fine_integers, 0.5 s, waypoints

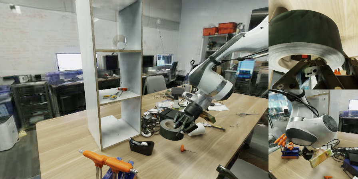R 425 -67 210, 18 62 -76, -96 29 1, 34. Camera 83 437 590, 78 -56 -26, -58 -81 0
42517,-6745,21039,-14979,20354,5610,3406

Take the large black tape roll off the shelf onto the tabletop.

41910,-9306,10033,-17955,18459,6706,16
